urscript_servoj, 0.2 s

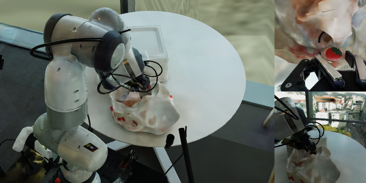R joints -3 9 4 -145 -52 165 56, 507 33 121, 29 -19 -94, 13 98 -15, 56. Camera -307 -410 1200, 55 31 -77, 50 -87 1
servoj([-0.0448, 0.1602, 0.0778, -2.5233, -0.8992, 2.8761, 0.9834])
rq_move(85)

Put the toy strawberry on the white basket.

servoj([-0.0298, 0.2615, 0.0458, -2.4527, -0.9738, 2.9230, 1.0490])
rq_move(84)
